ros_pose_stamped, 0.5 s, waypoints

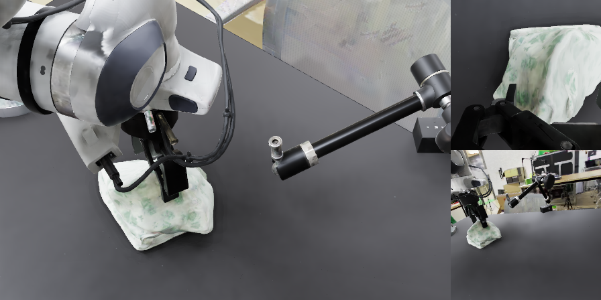R 524 179 82, 0 0 -100, 27 96 0, 85. Camera 215 -268 772, 45 46 -77, 71 -70 0
pose: {position: {x: 0.5243, y: 0.1787, z: 0.0818}, orientation: {x: 0.135, y: 0.991, z: 0.000, w: 0.001}}
gripper: {position: 0.0846}

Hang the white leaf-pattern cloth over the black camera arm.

pose: {position: {x: 0.5262, y: 0.1804, z: 0.0668}, orientation: {x: 0.138, y: 0.990, z: 0.000, w: -0.001}}
gripper: {position: 0.0335}
